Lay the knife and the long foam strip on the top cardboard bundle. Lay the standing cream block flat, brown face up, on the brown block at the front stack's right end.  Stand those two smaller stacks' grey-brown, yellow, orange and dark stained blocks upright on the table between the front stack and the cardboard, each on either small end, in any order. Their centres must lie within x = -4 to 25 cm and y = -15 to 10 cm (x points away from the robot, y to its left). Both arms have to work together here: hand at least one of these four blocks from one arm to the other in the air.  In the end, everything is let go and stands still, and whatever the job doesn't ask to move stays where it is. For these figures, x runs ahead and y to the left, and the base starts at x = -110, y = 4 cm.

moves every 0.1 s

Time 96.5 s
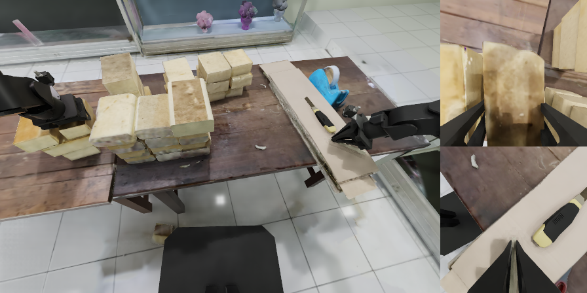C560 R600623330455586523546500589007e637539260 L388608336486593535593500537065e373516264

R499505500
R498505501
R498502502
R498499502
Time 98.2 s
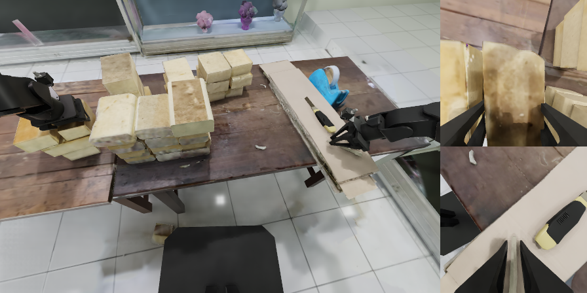C560 R600625330455587523546500589021e636540260 L387606335486594533593500538065e372516263

L501465503
L506459508503501500500
L509460505
L509462506503502500500
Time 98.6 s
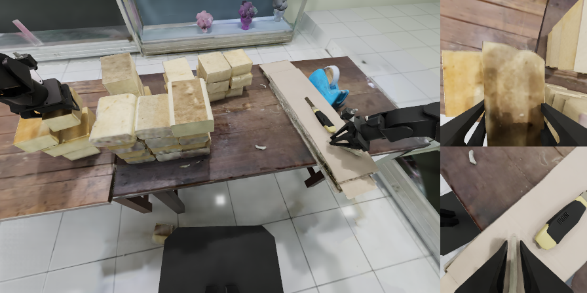C560 R600625330456587523546500589021e636540260 L388595335486594532592500538065e371511260

L515466505506506498500
L523467502508511497500
L521469502508510497500
L524468503508511497500e494498484
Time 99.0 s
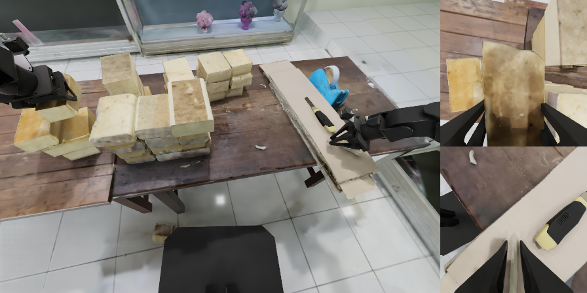C560 R600625330455587523545500589021e636540260 L394583336493591542596495527065e369508254

L528468503508512497500e495499485
L527474500507510496500
L527480496505511497500
L529475498507512496500
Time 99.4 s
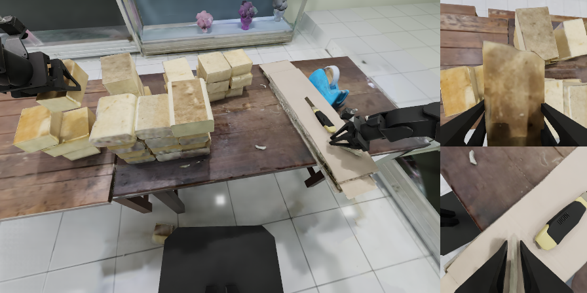C560 R600625330455587523545500589021e636540260 L404575335505587549599488511065e367508249

L525473501508511497500
R498485501 L524473502508510497500
R496470501499501501500 L525475502508510497500
R496460502 L528475501508510497500
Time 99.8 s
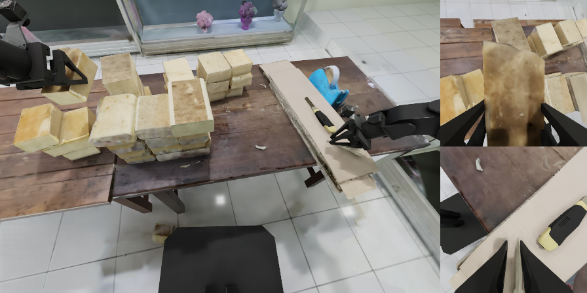C560 R598620329455587520546503589021e637538259 L413568335516582555599483496065e367507247

R502468505 L519480502506506499500
R493472504500503502500 L521482502506507498500
R484471502496505503500 L527482502508509497500
R480465503497504503500 L532480501508511497500
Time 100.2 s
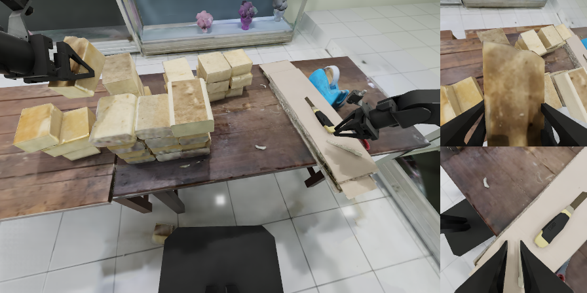C560 R595610330454586520550507586021e638534258 L420564336522577559597481487065e367507246

R487474503499503503500 L525486499505508498500
R488477501498503502500 L525487501506508499500
R485473501495506502500 L533487501507510498500
R480465502497504503500 L539487500507512497500e503505513
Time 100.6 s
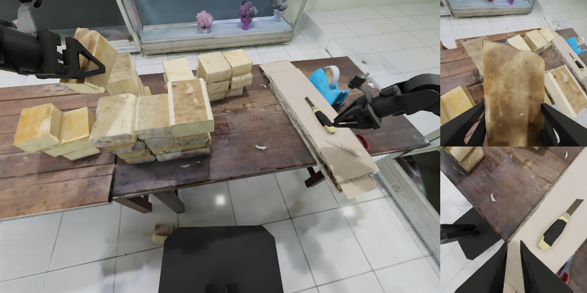C560 R588600331451585519557515581021e639532257 L429560335531572562595480476065e367507248

R485475501499502502500 L529491499504509498500e502506509
R487477501498503502500 L528497498504508498500
R484472501496505503500 L534498498506510498500
R480465503498505503500 L542497496506512498500
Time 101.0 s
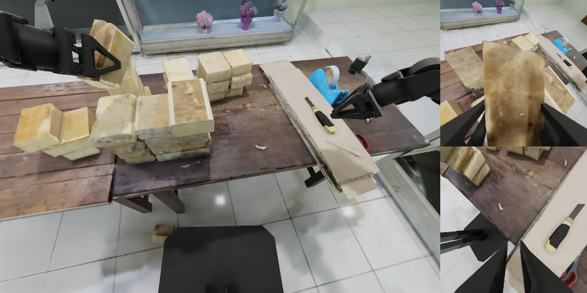C560 R580589331448584516562524575021e639530257 L441557336541565564590480462065e368509252

R485475501499503503500 L531499496503509498500
R486474501499502503500e500500499 L530499496503509498500
R485471503496506503500e500501501 L533499498505509498500
R476465504498505505500 L543498496506512498500
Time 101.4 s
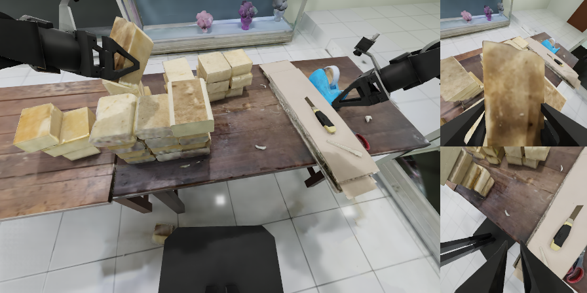C560 R575579332447583516568531567021e639529257 L452557336550559563585480451065e370510257

R480477501499501503500 L533500495503509498500
R478474503499501503500 L530500495503508498500
R478470504497505504500 L533500496505510498500
R473463504499504505500 L542500495506512498500e512514524
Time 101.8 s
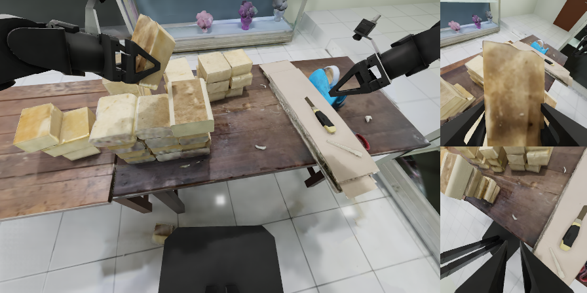C560 R569572332445582514570537561021e639528259 L462556335558554562579482442065e372512263

R479472502500501504500 L531501495503508498500e509512518
R480474502499502503500 L530500495503508497500
R479471503496506504500 L534497497506510497500
R472463504498504505500 L541500496505512497500
